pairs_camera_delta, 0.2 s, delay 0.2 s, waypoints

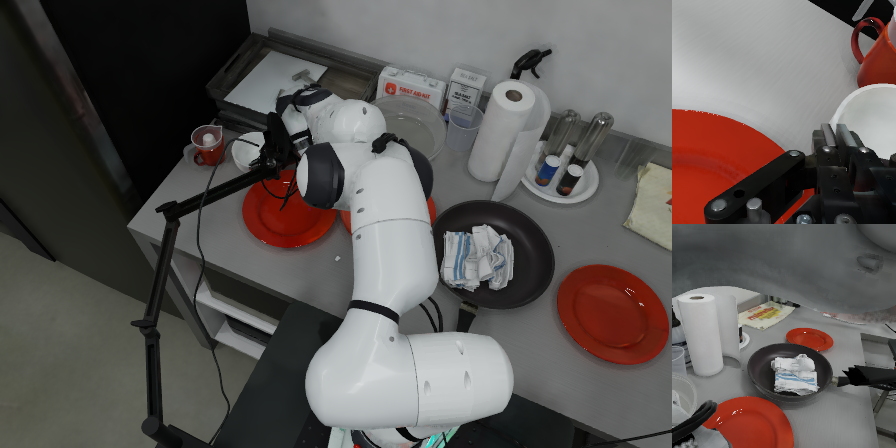R -223 -156 1402, -80 28 53, -10 -94 34, 8. Camera 1162, 0 -55 -84

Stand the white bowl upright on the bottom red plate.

position x=+2 y=-13 z=-23 rotation rx=+0.5 ry=-0.2 rz=+0.0 grip=-8
